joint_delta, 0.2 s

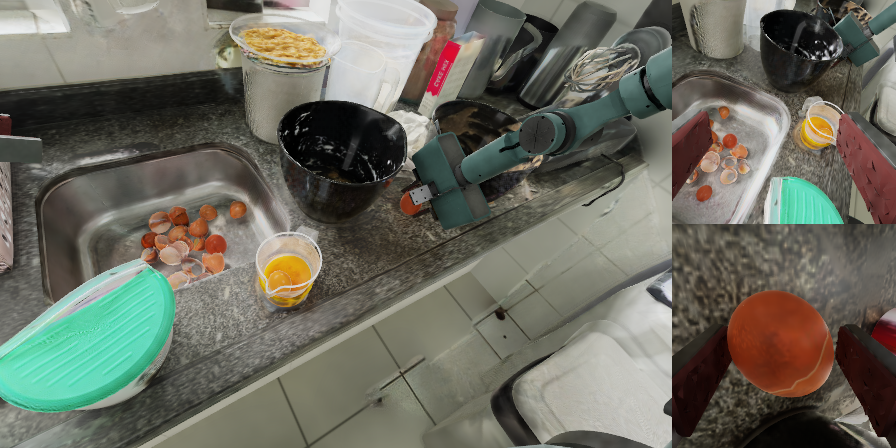R joints 66 64 85 104 -25 2 -98, 606 -427 44, 42 3 -91, 90 10 42, 47. L joints -106 134 -88 127 66 -84 -73, 584 99 299, 31 -82 -48, -86 -46 22, 56. Base. Head -26 55. Camera 301 -23 493, 51 -38 -77, -41 -90 18

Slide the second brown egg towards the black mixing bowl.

R507502493514499490500499 L500500500500500500500499 B500500500 E500500
